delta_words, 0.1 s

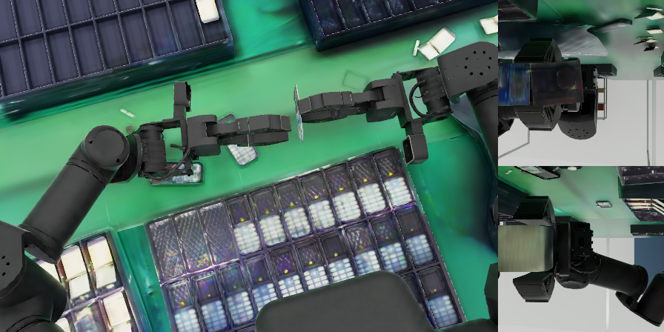R 100 861 311, -99 -1 -14, 1 -100 0, 37. L 65 860 275, 100 1 10, 1 -100 0, 53. Camera 1030, 0 97 23, 100 0 0

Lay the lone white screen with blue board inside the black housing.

R right 0 close 11 L right 18 away 1 tipaway 0 open 1
